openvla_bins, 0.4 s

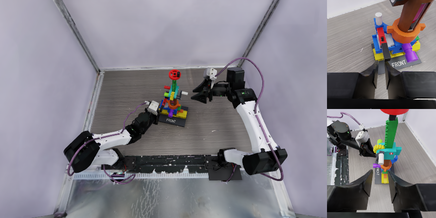R 150 -75 755, -93 -7 36, 24 -86 45, 39. L -33 18 940, 48 -61 64, 87 41 -26, 18. Camera 956, -3 -49 -87

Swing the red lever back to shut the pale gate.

128 128 128 128 128 128 114 109 118 134 128 141 148 49
